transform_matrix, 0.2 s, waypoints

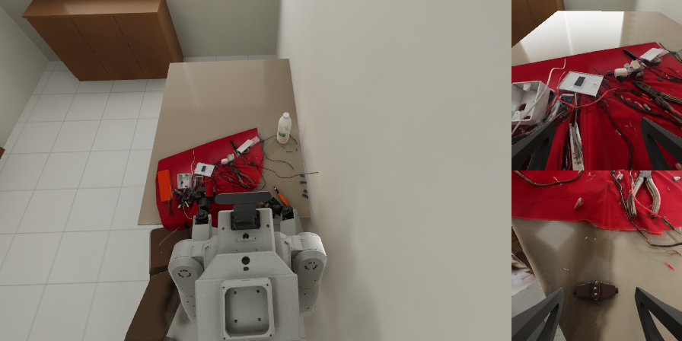R 357 -99 66, 45 60 -66, 80 -60 0, 75. L 455 249 159, 94 0 -34, 0 -100 1, 89. Camera -125 -31 1489, 46 -2 -89, -6 -100 -1
right matrix: 0.389 0.803 0.451 0.357 0.528 -0.596 0.605 -0.099 0.755 0.003 -0.656 0.066; gripper: 0.075
left matrix: 0.342 0.002 0.940 0.455 0.006 -1.000 0.000 0.249 0.940 0.005 -0.342 0.159; gripper: 0.089

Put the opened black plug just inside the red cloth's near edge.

right matrix: 0.397 0.811 0.429 0.360 0.551 -0.584 0.595 -0.089 0.734 0.000 -0.680 0.055; gripper: 0.034
left matrix: 0.341 0.065 0.938 0.442 0.025 -0.998 0.060 0.282 0.940 0.003 -0.342 0.160
